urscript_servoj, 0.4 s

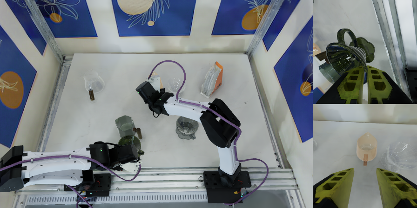R joints 49 113 79 -15 34 33, 403 10 121, 78 4 -63, 6 -100 0, 47. L joints -75 56 31 -50 -19 43, 100 145 73, 37 -15 -91, -83 39 -41, 4. Camera -170 3 967, 51 -1 -86, -2 -100 -1
servoj([0.8591, 1.9659, 1.3837, -0.2630, 0.5937, 0.5768]) # right
rq_move(126) # right
servoj([-1.3147, 0.9798, 0.5493, -0.8814, -0.3364, 0.7518]) # left
rq_move(243) # left

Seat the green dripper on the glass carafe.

rq_move(124) # right
servoj([-1.3252, 0.9605, 0.5895, -0.9375, -0.3306, 0.7411]) # left
rq_move(255) # left
